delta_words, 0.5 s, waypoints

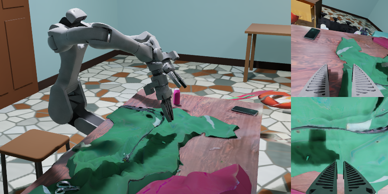R 129 723 1651, 28 94 -18, 44 4 90, 19. L 217 646 1968, 54 63 -55, -50 -29 -82, 75. Camera 808, 0 34 94, 100 0 0

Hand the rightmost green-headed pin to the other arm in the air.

R right 7 up 2 near 187 tipnear 6 cw 25 tipright 3 open 1 L left 6 down 14 near 180 tipnear 9 cw 3 tipleft 9
